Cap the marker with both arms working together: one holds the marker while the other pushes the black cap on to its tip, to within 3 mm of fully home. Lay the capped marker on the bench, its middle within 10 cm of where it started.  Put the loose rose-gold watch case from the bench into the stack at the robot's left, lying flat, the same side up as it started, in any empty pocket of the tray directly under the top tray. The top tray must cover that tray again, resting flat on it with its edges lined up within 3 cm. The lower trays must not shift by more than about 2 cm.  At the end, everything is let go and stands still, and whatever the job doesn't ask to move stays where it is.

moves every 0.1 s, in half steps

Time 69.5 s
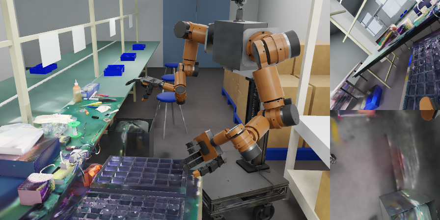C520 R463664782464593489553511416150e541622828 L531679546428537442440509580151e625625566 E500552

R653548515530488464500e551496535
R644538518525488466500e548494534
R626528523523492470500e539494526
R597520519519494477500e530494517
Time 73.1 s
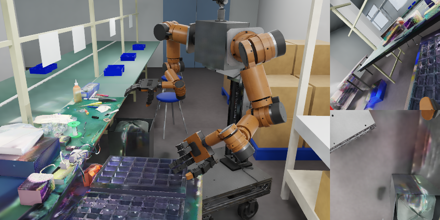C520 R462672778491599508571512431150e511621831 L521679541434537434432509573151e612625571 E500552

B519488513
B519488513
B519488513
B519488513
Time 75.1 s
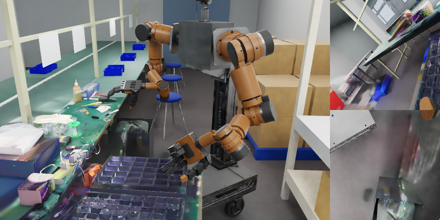C520 R432672765491599507578512438150e476621823 L514679535441537428425509566151e601625574 E500552

B519487513
B519487512
B519488512
B519488513
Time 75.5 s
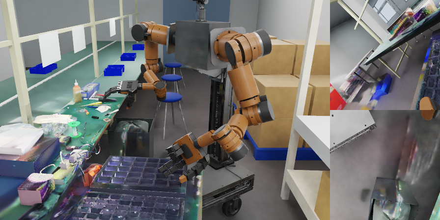C520 R426672762490599507579512440150e469621821 L512679534443537427424509565151e599625575 E500552

B519488513
B519488513
B519488513
B518488512
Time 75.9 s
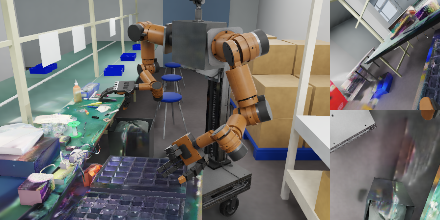C520 R420672759490599507580512441150e462621819 L511679533444537426423509563151e597625575 E500552

B518488512
B518488512
B519488512
B519488512
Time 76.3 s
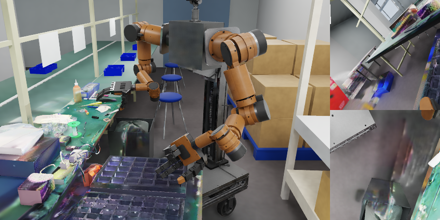C520 R414672756490599507581512443150e455621817 L509679532445537425422509562151e595625575 E500552

B519487513
B519487513
B519487513
B519488513
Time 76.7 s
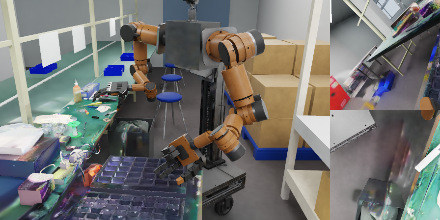C520 R409672753490599507582512445150e448621814 L508679530447537424420509560151e592625576 E500552

B519488512
B518488512
B518488512
B518488512
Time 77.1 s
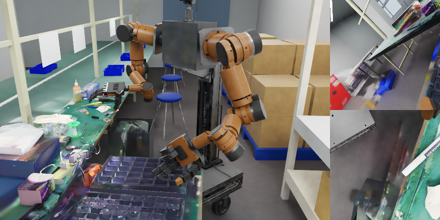C520 R403672750490599506583512446150e441621812 L507679529448537423419509558151e590625576 E500552

B518488513
B514490510
B510492507
B506495505
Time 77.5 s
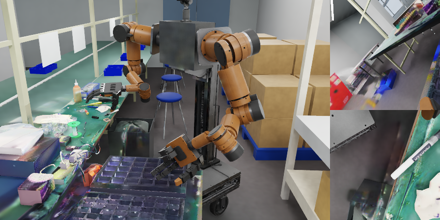C520 R399672747490599506584512447150e436621810 L506679528450537422418509557151e589625576 E500552

B504496503
hold
hold
hold
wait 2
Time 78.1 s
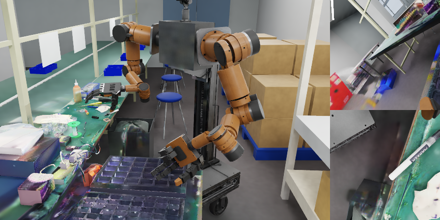C520 R398672746490599506584512448150e435621809 L506679528450537422418509557151e588625576 E500552

R505508504500500500460
R512516507500498500460
R513518510500498500460 L500500500500500500490
R510520510500500500460 L500500500500500500490
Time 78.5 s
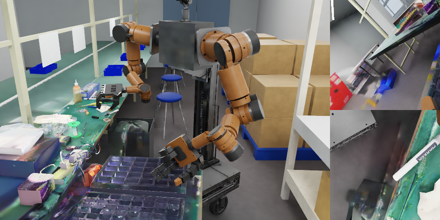C520 R400675748490599506585512448071e437620810 L506679528450537422418509557142e589625576 E500552

R508522509500500500467 L500500500500500500492e513498493
R507522508502500501467 L500500500500500500492e515498491
R505522506e520498503 L502502501500500500492
R504522505e519498505 L500500500500500500492
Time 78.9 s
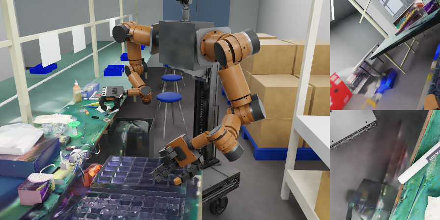C520 R401680749489599506585513449038e440620810 L506679528450537422418509557125e590625576 E500552

R504524505 L500500500500500500491
R502524501 L500500500500500500492
R500518500 L500500500500500500492
R500512500 L500500500500500500492
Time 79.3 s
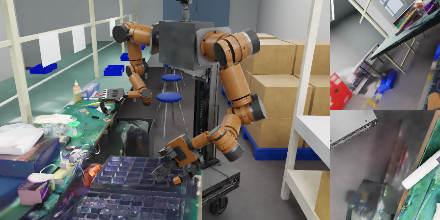C520 R402684750489599506585513448037e442620809 L506679528450537422418509557108e590625575 E500552

R500506500 L500500500500500500491
L500500500500500500492e509498495
Le509498495
hold
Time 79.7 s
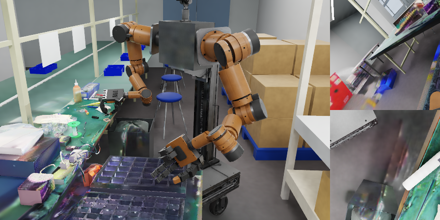C520 R402685750489599506585513448037e442621808 L506679528450537422418509557100e591625575 E500552

hold
R499502502500500500486 L500500500500500500491
R499504502500500500486 L500500500500500500491
R498504503 L500500500500500500492
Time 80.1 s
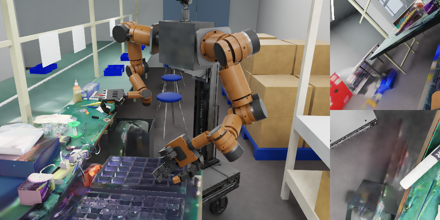C520 R401685750489599506585513448023e442621808 L506679528450537422418509557086e591625575 E500552

R498506503 L500500500500500500492
R499504502500500500495 L500500500500500500492
R499502502500500500495 L500500500500500500492
R499502502 L500500500500500500491
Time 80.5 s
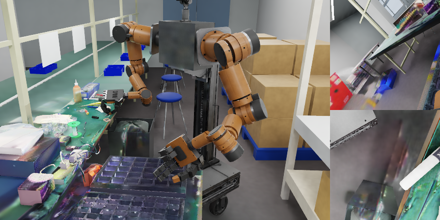C520 R401686750489599506585512448018e442621808 L506678528450537422418509557069e591625575 E500552

R500502500 L500500500500500500492
R500504500500500500491 L500500500500500500492
R499504502500500500491 L500500500500500500493
R499502502 L500500500500500500491
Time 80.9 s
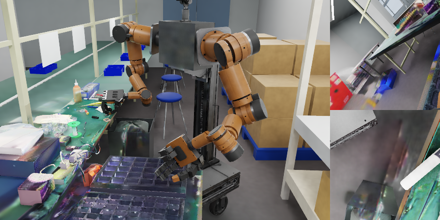C520 R401686750489599506585512448008e442621808 L506678528450537422418509557052e591625575 E500552

L500500500500500500492
hold
hold
hold
R500488500 L500500500500500500491
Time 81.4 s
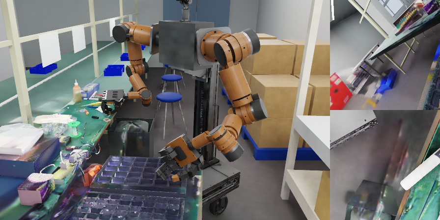C520 R401686750489599506585512448008e442621809 L506678528450537422418509557043e591625575 E500552

R500478500 L500500500500500500491
R500486500
R501488498
R501482498
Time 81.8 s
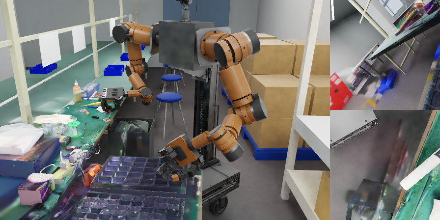C520 R401682750489599506585512448008e441620810 L506678528450537422418509557039e591625575 E500552

R500488500
R500490500
R500486500
R500488500 Le509498495
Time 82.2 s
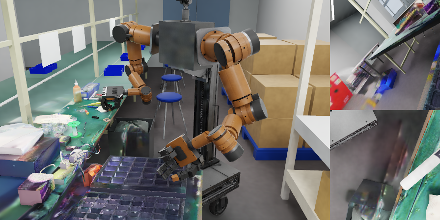C520 R401679750489599506585512448008e440620811 L506678528450537422418509557039e592625575 E500552

R500490500 Le509498495
R500488500
R500488500
R500492500
